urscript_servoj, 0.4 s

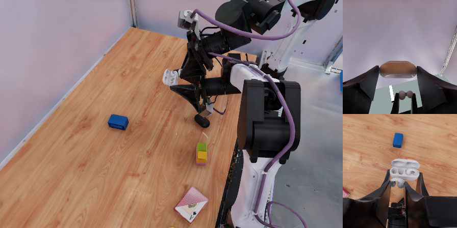R joints 57 80 77 -33 31 22, 277 -27 269, 81 29 -50, 33 -95 -2, 26. L joints -71 117 88 -45 -75 109, 299 -33 211, 93 25 -25, -25 97 5, 68. Camera 128 441 700, 22 -57 -79, -93 -37 0
servoj([0.9887, 1.3980, 1.3466, -0.5783, 0.5378, 0.3888]) # right
rq_move(183) # right
servoj([-1.2414, 2.0481, 1.5411, -0.7933, -1.3154, 1.8958]) # left
rq_move(65) # left

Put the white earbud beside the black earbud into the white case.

servoj([0.9867, 1.4035, 1.3427, -0.5357, 0.5491, 0.3840]) # right
rq_move(193) # right
servoj([-1.2426, 2.0519, 1.5481, -0.7815, -1.3219, 1.8978]) # left
rq_move(111) # left
